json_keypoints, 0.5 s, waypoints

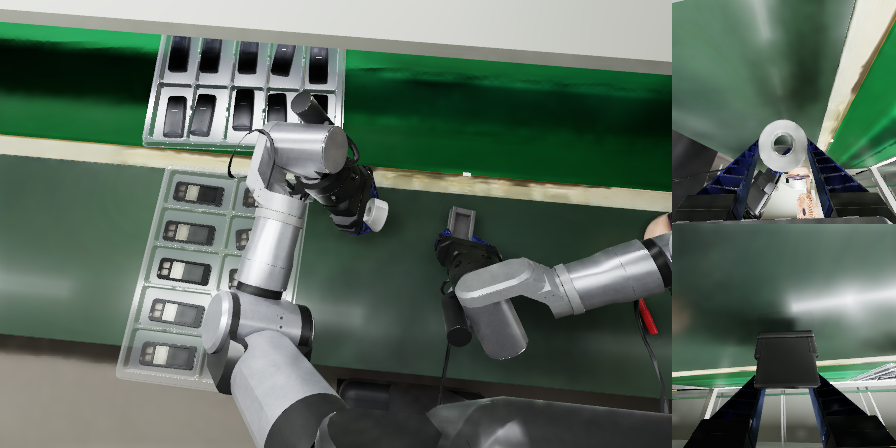R 355 10 39, 55 -7 -83, 14 99 1, 50. L 370 202 87, -4 -40 -91, 99 -14 2, 63. Camera 126 251 876, 26 2 -96, 9 -100 0
{"right": {"points": [288.3, 18.6, 138.6, 349.9, -24.7, 38.8, 359.5, 44.7, 39.3]}, "left": {"points": [374.7, 250.1, 196.8, 411.1, 195.7, 88.0, 328.6, 207.5, 86.4]}}

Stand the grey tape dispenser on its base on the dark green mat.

{"right": {"points": [287.3, 22.1, 126.8, 353.6, -1.0, 28.4, 357.2, 27.5, 28.4]}, "left": {"points": [377.3, 251.9, 196.0, 392.4, 199.0, 87.3, 350.5, 204.2, 87.2]}}
